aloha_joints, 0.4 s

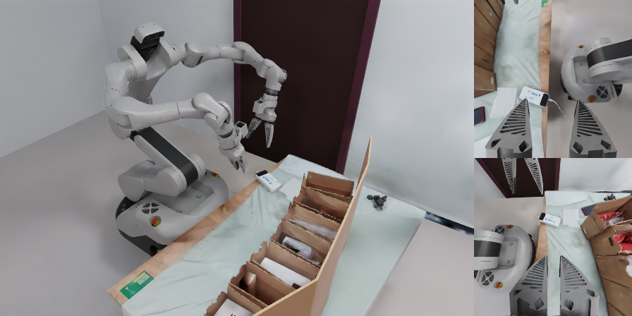R joints 32 -44 -79 -92 23 -47 73, 558 -66 262, 1 39 -92, 100 -2 0, 31. L joints -7 77 60 -113 -17 28 -78, 446 234 208, -3 -37 -93, -100 8 0, 119. Base. Camera 1265 -1048 1144, -49 66 -57, 80 60 0
[-0.128, 1.351, 1.052, -1.980, -0.303, 0.482, -1.366, 0.99, 0.567, -0.759, -1.381, -1.611, 0.394, -0.823, 1.267, 0.26, 0.000, 0.000, 0.000]

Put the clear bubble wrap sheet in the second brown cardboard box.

[-0.128, 1.351, 1.052, -1.980, -0.303, 0.482, -1.366, 0.99, 0.567, -0.759, -1.381, -1.611, 0.394, -0.823, 1.267, 0.27, 0.019, 0.004, 0.000]
